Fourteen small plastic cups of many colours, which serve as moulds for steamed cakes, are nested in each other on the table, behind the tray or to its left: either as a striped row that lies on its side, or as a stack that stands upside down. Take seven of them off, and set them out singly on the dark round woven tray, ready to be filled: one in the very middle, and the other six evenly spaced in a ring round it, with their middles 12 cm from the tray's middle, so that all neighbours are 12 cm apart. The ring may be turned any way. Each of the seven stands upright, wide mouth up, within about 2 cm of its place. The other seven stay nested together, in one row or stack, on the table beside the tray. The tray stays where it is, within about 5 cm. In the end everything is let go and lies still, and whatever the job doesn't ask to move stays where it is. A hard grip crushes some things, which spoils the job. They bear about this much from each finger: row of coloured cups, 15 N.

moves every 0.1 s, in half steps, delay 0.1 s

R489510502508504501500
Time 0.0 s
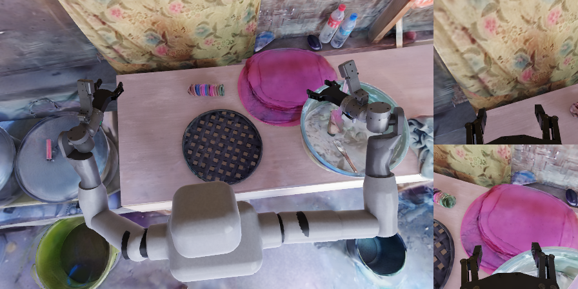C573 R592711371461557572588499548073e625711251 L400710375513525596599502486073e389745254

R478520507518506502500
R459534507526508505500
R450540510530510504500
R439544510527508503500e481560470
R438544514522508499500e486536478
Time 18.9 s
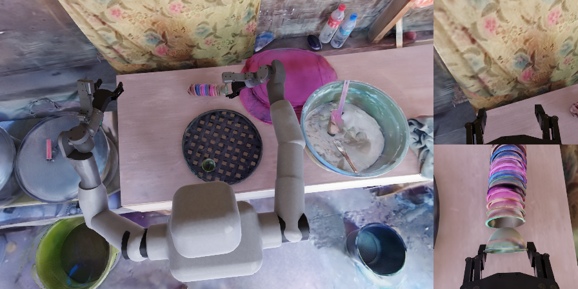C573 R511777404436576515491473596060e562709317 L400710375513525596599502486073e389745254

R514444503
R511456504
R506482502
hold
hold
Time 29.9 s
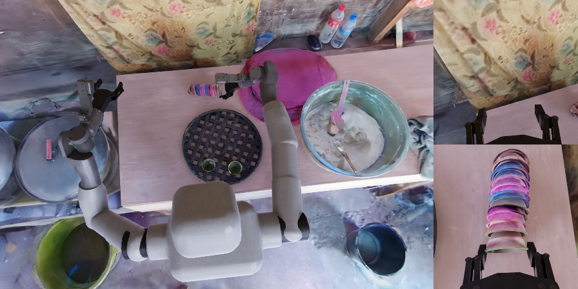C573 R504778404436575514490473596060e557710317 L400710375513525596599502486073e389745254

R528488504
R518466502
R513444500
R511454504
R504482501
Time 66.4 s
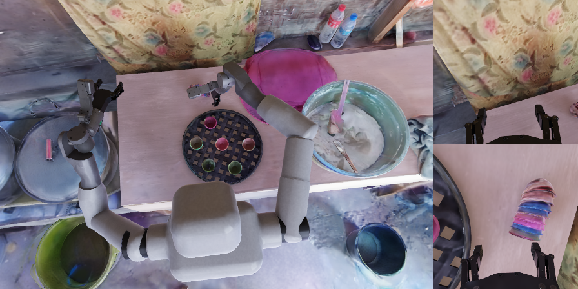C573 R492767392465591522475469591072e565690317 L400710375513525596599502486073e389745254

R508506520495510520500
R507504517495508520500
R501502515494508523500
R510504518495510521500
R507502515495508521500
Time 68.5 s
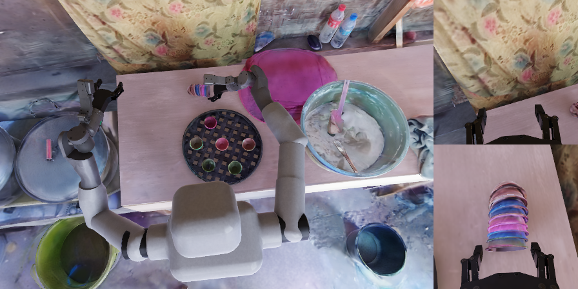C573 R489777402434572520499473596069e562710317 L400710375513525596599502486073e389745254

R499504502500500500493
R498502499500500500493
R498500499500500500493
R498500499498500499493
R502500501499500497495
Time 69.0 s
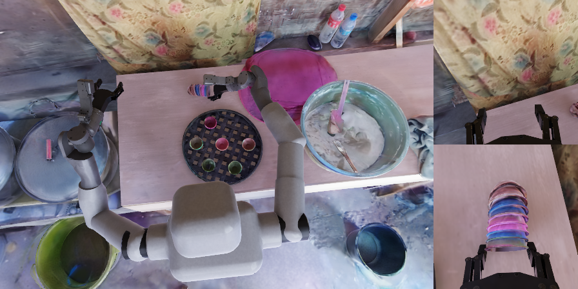C573 R488778402434572520499473596060e562710317 L400710375513525596599502486073e389745254

R513498498
R528496499
R542490502500502500506
R542486500
R528488499
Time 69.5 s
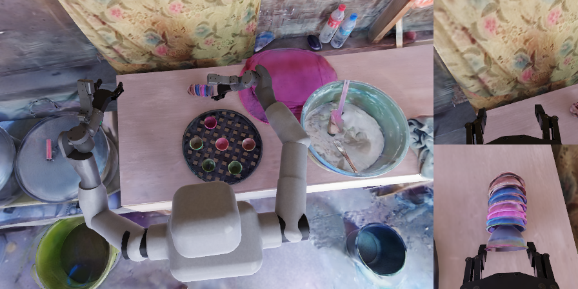C573 R495776402434573520500473596060e566708317 L400710375513525596599502486073e389745254

R517468500
R513444498
R509456503
R501480503
hold
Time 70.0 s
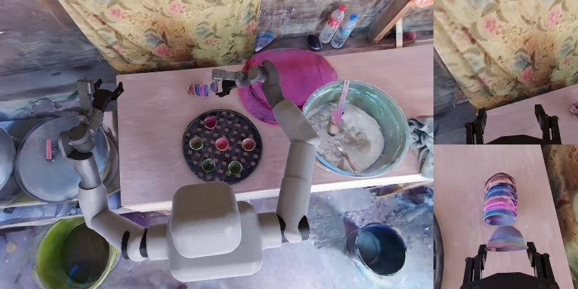C573 R498769402434573520500473596060e571704316 L400710375513525596599502486073e389745254

hold
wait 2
R503496497501498490500
R504492495504498482500
R507486487505494472500
R512486483506494464500
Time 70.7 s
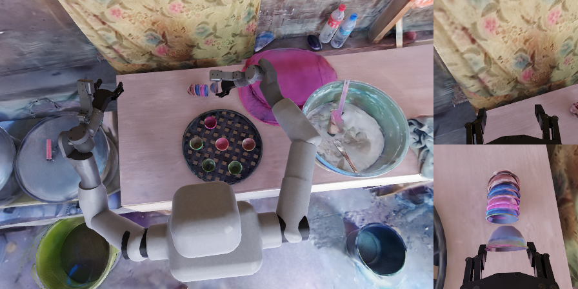C573 R499768401443580520495472596060e571700316 L400710375513525596599502486073e389745254

R513484475507492462500
R511486468507490462500
R517490464507490462500
R520492460507490462500
R522496457507490462500
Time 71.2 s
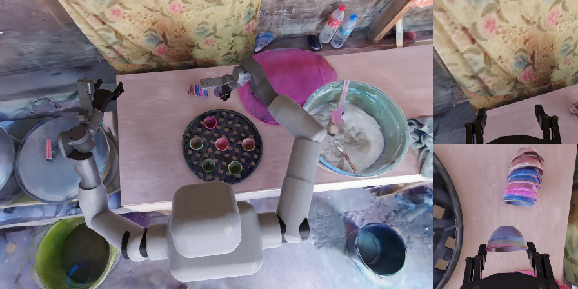C573 R504766393472593522479471593060e570689316 L400710375513525596599502486073e389745254

R522496455505490461500
R523498451505490461500
R525498452505490461500e487466495
R527500446505490461500
R525502445505490461500
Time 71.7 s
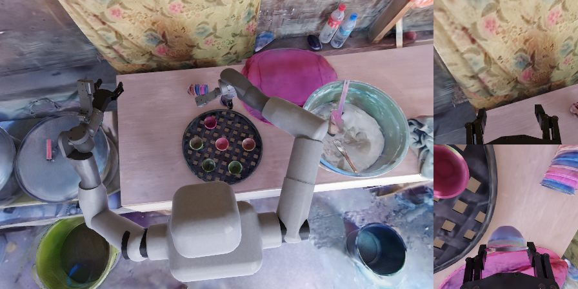C573 R511766381503597526463477590060e567679315 L400710375513525596599502486073e389745254

R528504444504490459500
R530504445504492459500
R531504443503492461500
R533504442503492461500e443456487
R529510449504494465500e443466488
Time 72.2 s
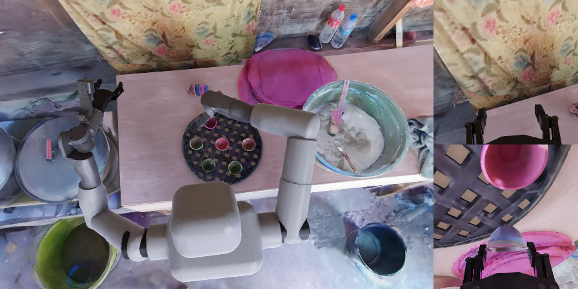C573 R519768366534590529452490587060e559672313 L400710375513525596599502486073e389745254

R524516462504494470500
R517524476502496482500
R507528487501498492500
R503522497
R500516500
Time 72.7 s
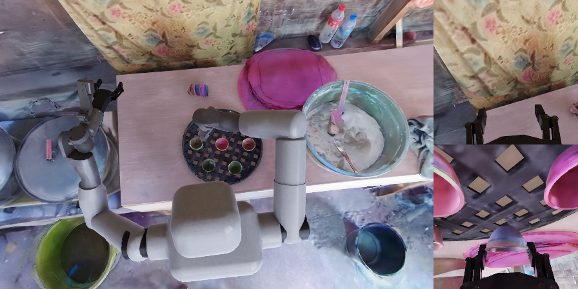C573 R522773360546583531449496586060e551670313 L400710375513525596599502486073e389745254

R501508503500500500514
R501504503500500500514
R497488501500500500510
R494474498
R489452494
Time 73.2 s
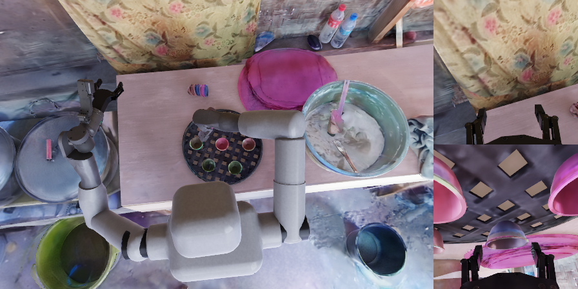C573 R522771360546583531449496586072e550669312 L400710375513525596599502486073e389745254

R482440492e490452475
R486458497e490466482
R497482503
hold
hold
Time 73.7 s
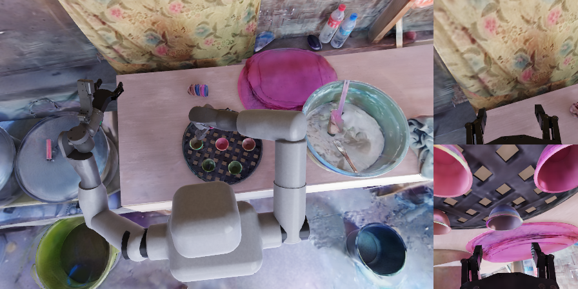C573 R520764358546583531449496586072e549663309 L400710375513525596599502486073e389745254

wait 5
R497486490
R496474482
R492456470
R489444460
R485438459e494442458
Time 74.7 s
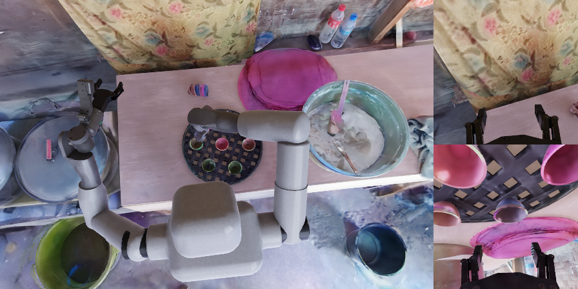C573 R519756353546583531449497586072e549658306 L400710375513525596599502486073e389745254

R487438459e489438452
R491444471
R493458477
R495478485
R496492494e494488487
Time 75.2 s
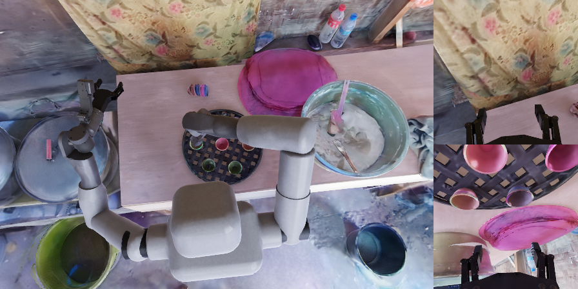C573 R517745346546583531449496586072e549648298 L400710375513525596599502486073e389745254

Re493492491
hold
hold
hold
hold
